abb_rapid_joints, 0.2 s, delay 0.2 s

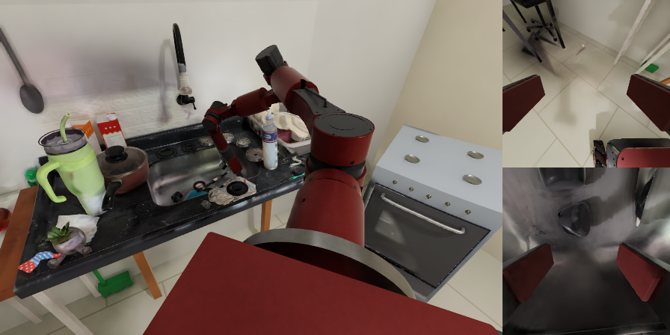R joints -4 30 -29 -57 87 73 -48, 414 -834 -56, -19 -32 -93, 75 -66 7, 69. L joints -66 -89 107 -128 18 56 -16, 470 417 -130, 76 -1 -65, 0 -100 2, 92. Torso joints 569. Base. Head -69 37. Camera 52 -54 606, 28 -75 -60, -93 -35 1
T_ROB_R: MoveAbsJ [-3.6,30.0,-29.2,-56.6,86.9,72.7,-47.5], vmax, fine, tool0;
T_ROB_R: g_MoveTo 69.4;
T_ROB_L: MoveAbsJ [-66.0,-89.4,106.5,-127.7,18.1,56.4,-16.3], vmax, fine, tool0;
T_ROB_L: g_MoveTo 91.8;
Set_torso [569.4];
Set_base [0.0,0.0,0.0];
Set_head [-68.8,37.2];

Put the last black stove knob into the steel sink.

T_ROB_R: MoveAbsJ [7.5,17.8,-33.1,-77.1,73.8,63.9,-36.3], vmax, fine, tool0;
T_ROB_R: g_MoveTo 69.6;
